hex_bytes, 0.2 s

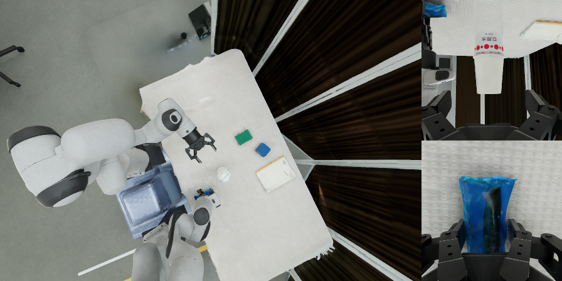R -41 1127 -287, 0 100 0, 45 0 -90, 46. L -17 917 -33, 58 34 -73, 78 0 62, 85. Camera 1147, 0 100 5, 100 0 0

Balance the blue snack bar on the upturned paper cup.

7FD8088068008008008E3800800800800800800000
